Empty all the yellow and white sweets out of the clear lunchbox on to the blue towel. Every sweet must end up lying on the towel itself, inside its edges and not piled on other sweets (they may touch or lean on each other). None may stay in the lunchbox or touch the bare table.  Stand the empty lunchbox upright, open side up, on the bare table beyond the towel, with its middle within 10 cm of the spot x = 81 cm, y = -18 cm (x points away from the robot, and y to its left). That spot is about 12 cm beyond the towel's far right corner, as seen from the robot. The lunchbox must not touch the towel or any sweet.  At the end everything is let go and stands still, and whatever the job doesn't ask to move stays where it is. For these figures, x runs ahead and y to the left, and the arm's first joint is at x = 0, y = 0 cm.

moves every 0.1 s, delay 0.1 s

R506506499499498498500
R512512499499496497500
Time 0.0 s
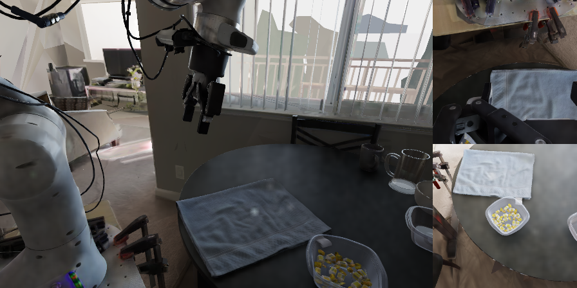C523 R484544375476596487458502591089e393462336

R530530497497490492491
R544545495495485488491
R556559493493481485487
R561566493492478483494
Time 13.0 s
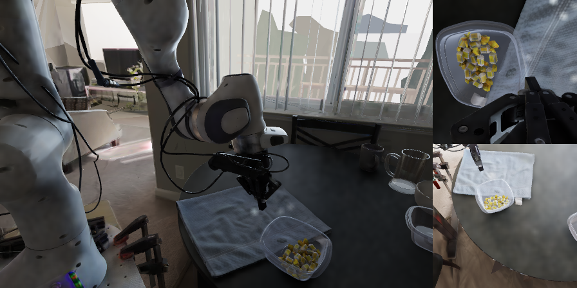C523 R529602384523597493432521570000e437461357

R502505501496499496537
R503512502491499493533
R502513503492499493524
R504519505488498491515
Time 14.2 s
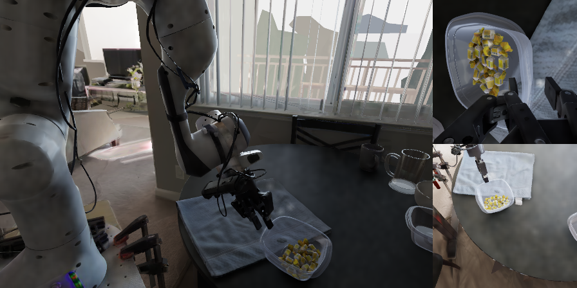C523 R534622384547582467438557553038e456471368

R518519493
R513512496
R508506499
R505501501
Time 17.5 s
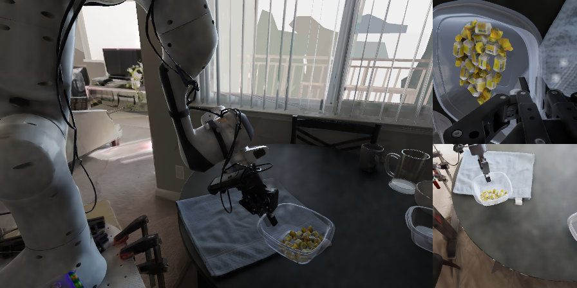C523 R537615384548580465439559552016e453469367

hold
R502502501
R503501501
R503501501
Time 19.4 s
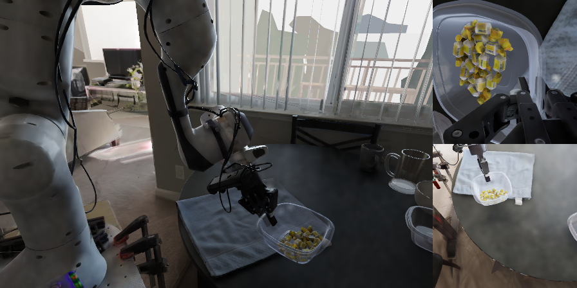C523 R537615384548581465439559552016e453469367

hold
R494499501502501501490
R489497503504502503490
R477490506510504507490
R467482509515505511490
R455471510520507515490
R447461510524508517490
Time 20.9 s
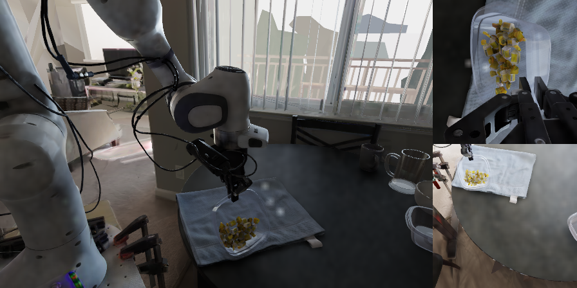C523 R505598394499599516449486585013e424459352

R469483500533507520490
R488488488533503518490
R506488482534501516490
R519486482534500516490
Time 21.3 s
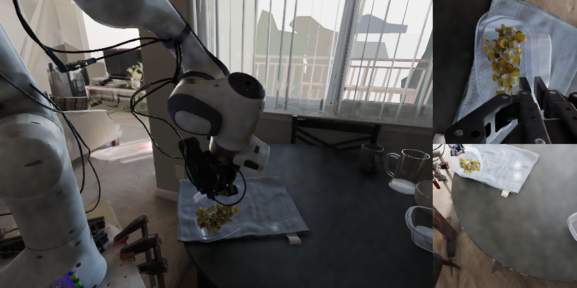C523 R498594392483585549461448576013e423459347

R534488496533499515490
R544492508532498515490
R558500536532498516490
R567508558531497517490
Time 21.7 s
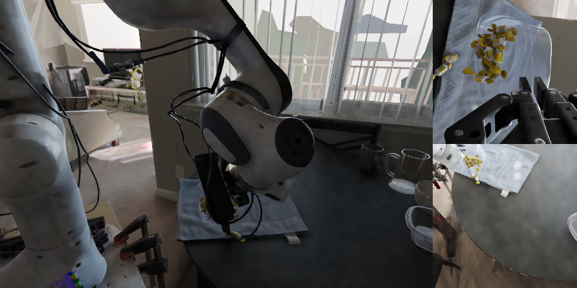C523 R507586394475559577471420552013e441464352

R577517583531496517490
R581524599531495518490
R583529610532494518490
R584532613533494518490
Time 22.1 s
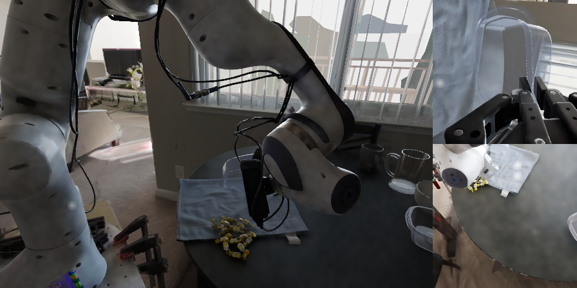C523 R530586421469526591482404522013e469482364

R577527605528495517490
R570521596524495516490
R554506572516495512490
R538494551510495509490
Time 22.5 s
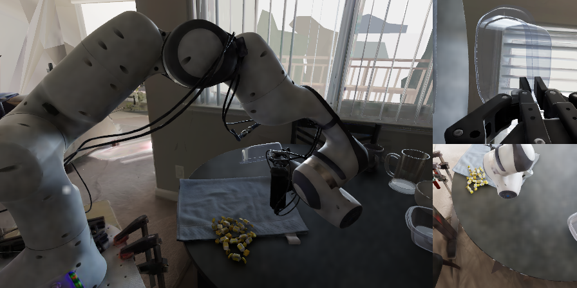C523 R551593452467497594493400494013e488509371

R522492526505495506490
R512492510502496505490
R506496501500497505490
R502500498499497505490
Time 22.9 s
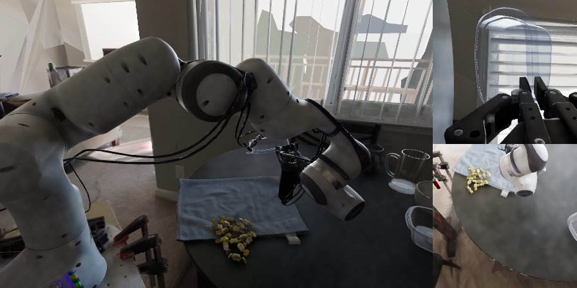C523 R557590459465492593494401490013e492520372

R498502499499497505490
R496503500499497505490
R496504501499497504490
R496503500499498503490
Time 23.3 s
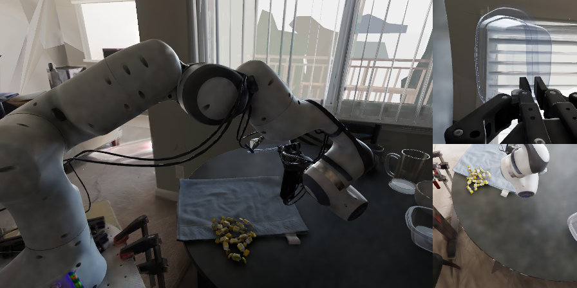C523 R557590459464491593498401489013e492522372

R498502500
hold
hold
hold
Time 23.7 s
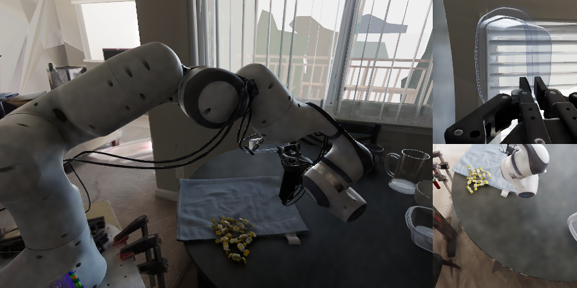C523 R557591459464490593500401490013e492522372

R498500499
R498500499
hold
hold
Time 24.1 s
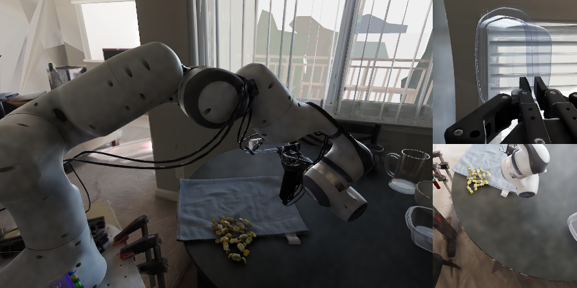C523 R557591459463491593499400490013e492522372

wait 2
R500498499498500498490
R501497499497500497490
R503495498491499492490
R506493497486499487490
R510491496479499482490
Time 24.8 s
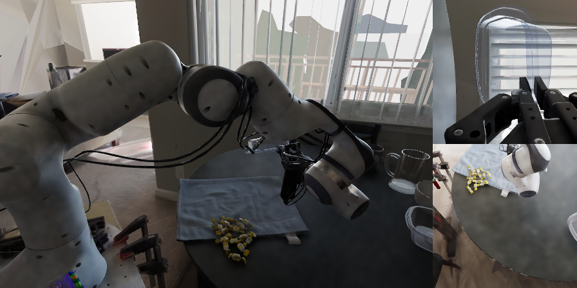C523 R557590457461499592494400496013e491518372

R512489496475499477490
R513488496472499475490
R512487495471499474490
R512488493471499474490
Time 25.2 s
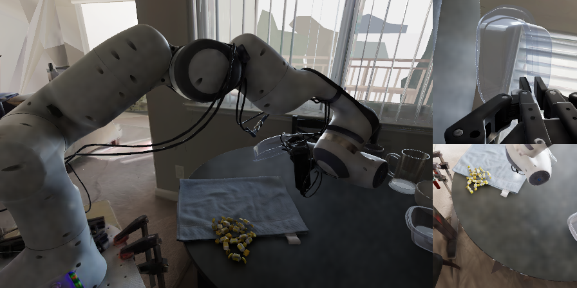C523 R562586456460527588474405518013e487509375

R513489491472499475490
R515491489472500475490
R516491488473500475490
R517493487473500475490
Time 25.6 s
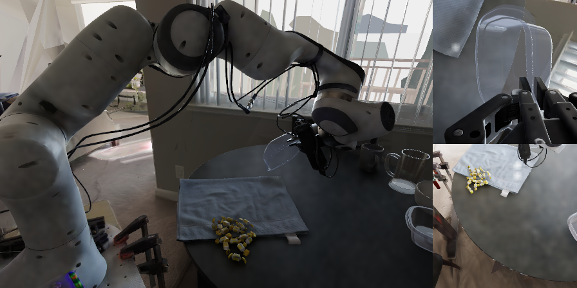C523 R568582452470563571448426543013e478498381

R517494487473500476490
R518497486473499476490
R519500486473499475490
R520505486474499475490
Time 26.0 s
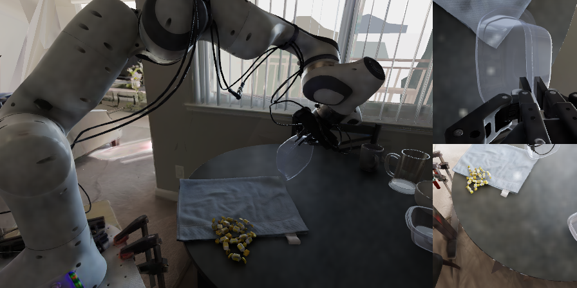C523 R573581449484584552434451557013e472493386

R520508486474499475490
R520513486474498475490
R520516486474498475490
R521516486474498475490
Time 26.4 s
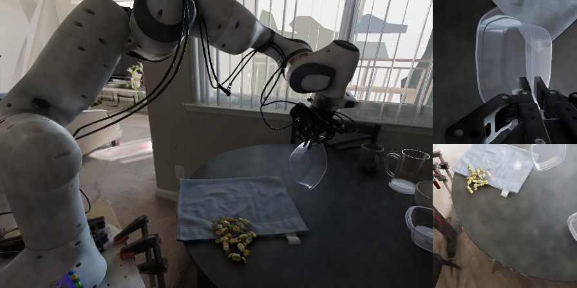C523 R579585444504596527424485564013e466492393

R523517487474498474490
R524519487473497474490
R524520488473497473490
R524524489473497473490
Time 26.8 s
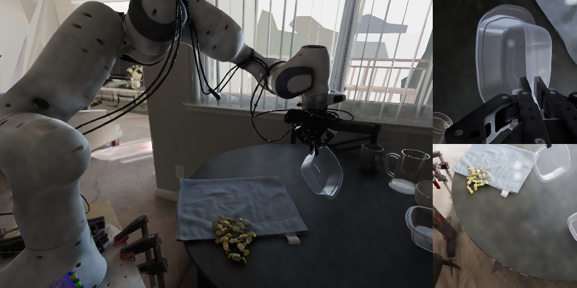C523 R585590440525597501423520560013e460496402

R524527490473496473490
R524532491473496472490
R525535492473495472490
R525538494473495471490
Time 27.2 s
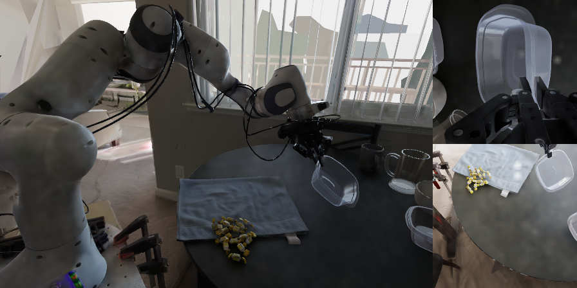C523 R590601435546586477429551548013e454508413

R524540496473494471490
R523536499475494473490
R521532504477493474490
R520520511483493479490
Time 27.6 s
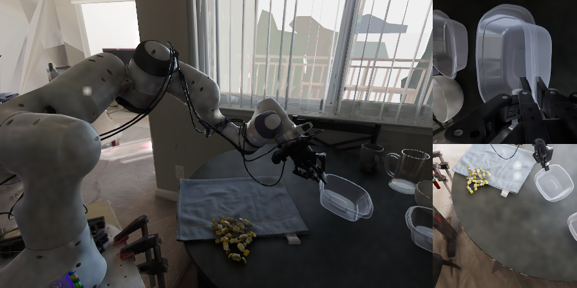C523 R593616429562566458441575530013e449528423

R518510515488494483490e494551505
R515499518493494488490e499529501
R512491518497495492490
R510487517500496495490
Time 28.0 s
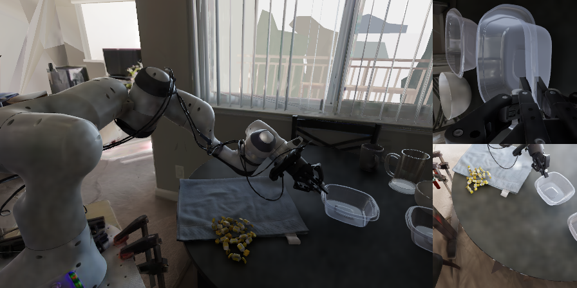C523 R595621429571552452450584518013e447541425

R508487517501497496490
R507489516502497497490
R506491515502497498490
R504493513501497498490
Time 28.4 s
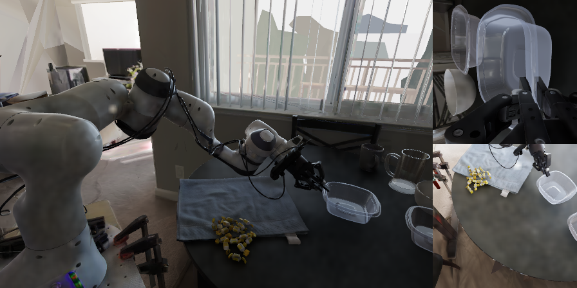C523 R597619431572551454451585518013e448541425

R503496508
R502499504
hold
hold
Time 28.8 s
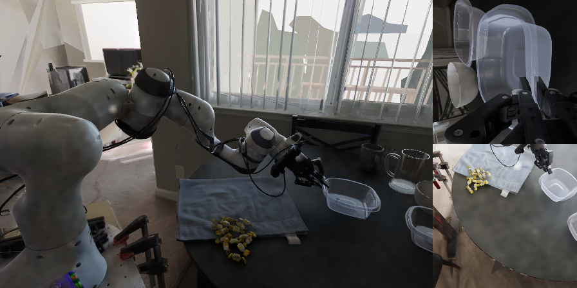C523 R597618433573551455452586518013e448541425

hold
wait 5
R500504500
R499510500
R499513500
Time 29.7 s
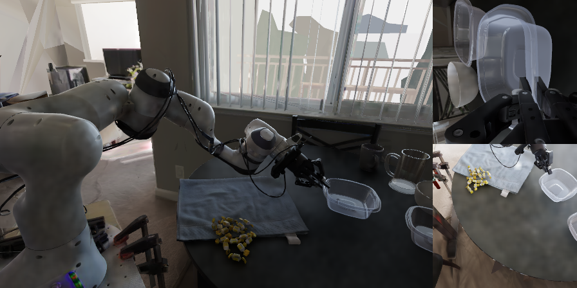C523 R597619433574551455452586518013e448542425

R500515501
R500514501e507501497
R500512502e508498497
R500509502
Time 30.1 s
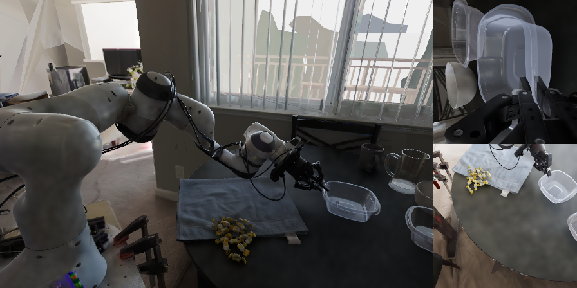C523 R597622432574549455453587516013e448544424

R499506502
R499503502
R498503502
R497503502
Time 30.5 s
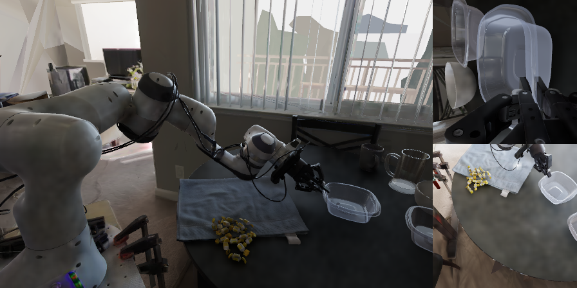C523 R598623432575549455453587517013e449544424

R497503502
R497502502
R498501501
R498500501
R498500500
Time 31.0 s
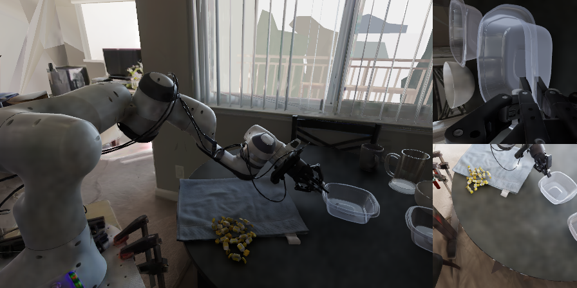C523 R598623433574550455452586518013e450544424

R498500500
R498501500
R498502499
R498502498
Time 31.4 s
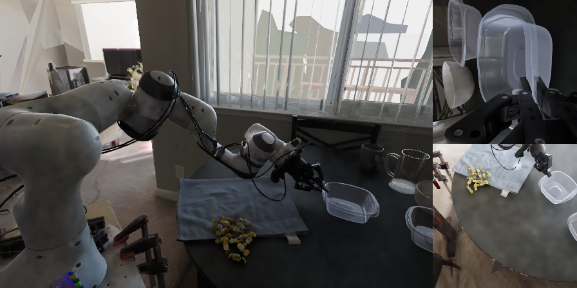C523 R598623433574551456452586518013e450543424

R498502498
R498502498
R498502498
R498502498
R498502498
R498502498
R498501498
R498501498
R498501498
R498501498
R498501498
R498501498500501500532
R499501499500501500532
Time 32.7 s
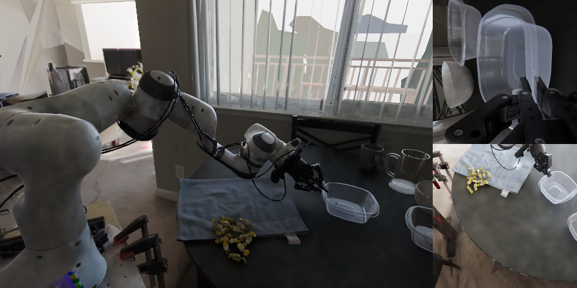C523 R597623433574551455452586518014e450543424

R499500499500501500531
R502495501500500499521
R504492502500500499512
R504492502
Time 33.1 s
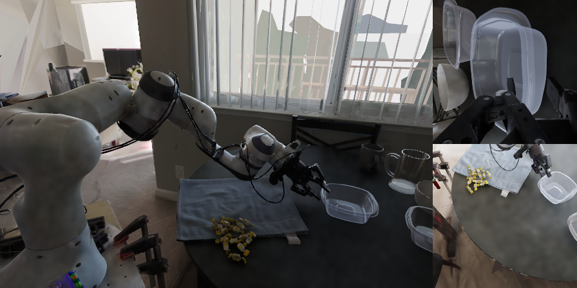C523 R597625432573552455451585518045e450543424

R504492502
R502494502
R501497502
hold
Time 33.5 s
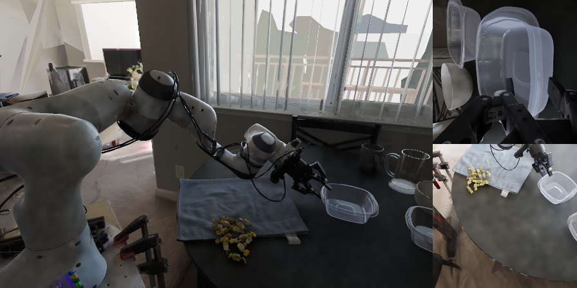C523 R597623433573551455452586518045e450543424

hold
hold
hold
R495494504
R490487507
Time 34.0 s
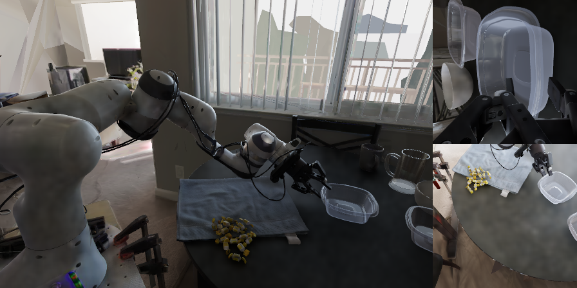C523 R597623433573551455451586518045e449541424

R471469512502501502500
R454454513503503504500
R431454495510510513500
R414461477516515521500
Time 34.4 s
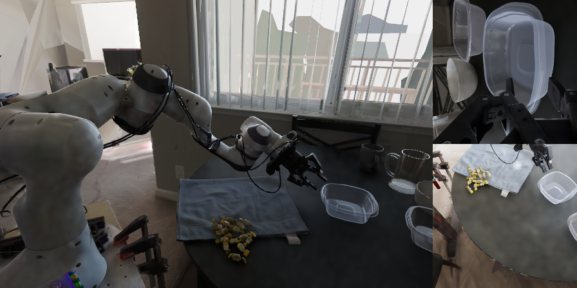C523 R590613438572553455451585521045e443532425

R404475458521519529500
R400486448525521534500e488371454
R398492447527521536500e499373438
R397491450529521536500
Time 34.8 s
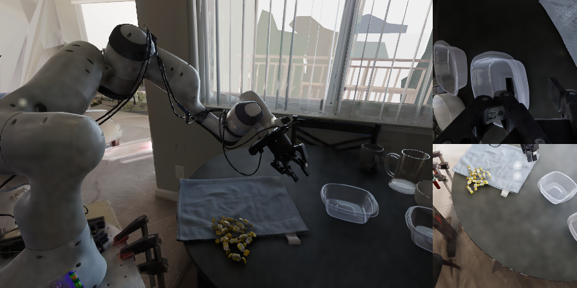C523 R566606426546576453440565546045e436507420

R398488454530521535500
R399486456531521534500
R407486459529520531500
R415487463527518528500
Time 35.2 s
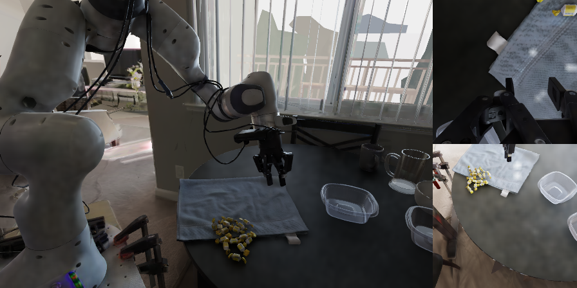C523 R540603412508595470437528572045e436482402

R435489472521514521500
R452492480516511515500
R471495489510508508500
R485499494505505503500e502488475
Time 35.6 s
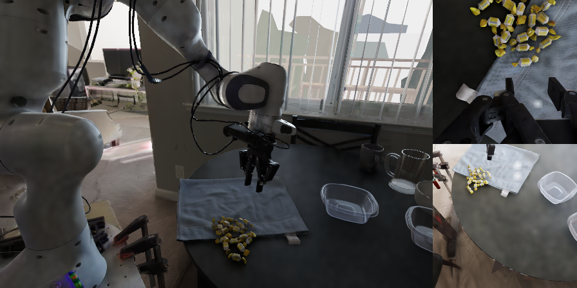C523 R523600406486598489443501582045e437470385

R494501496502504500500
R498502495500503499500
R502502493499503498500
R503501491499504498500
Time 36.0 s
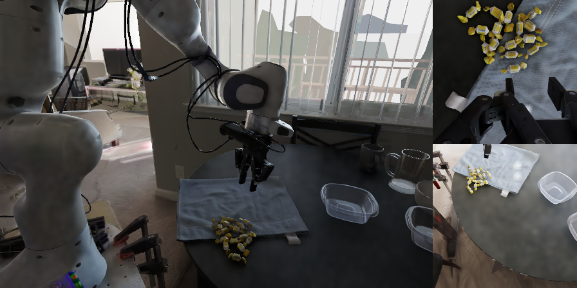C523 R521600406484598490443499582045e437468382

R504501492499504498500
R504500493499503498500
R503500497
hold
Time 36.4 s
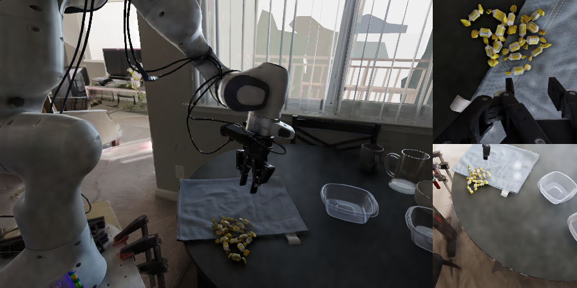C523 R522600404485598490445500584045e438468381

hold
hold
hold
hold
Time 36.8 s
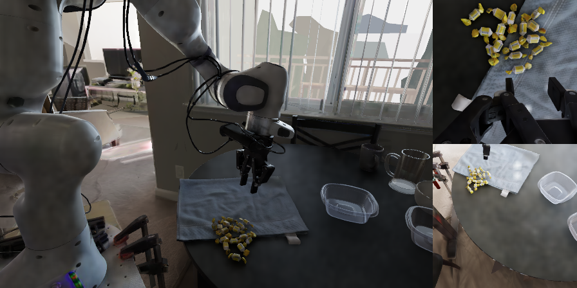C523 R522600405485598490446500584045e438467381

hold
R498504492500505499485
R496509486500511498485
R489520467500525495489
R483528452501538492500
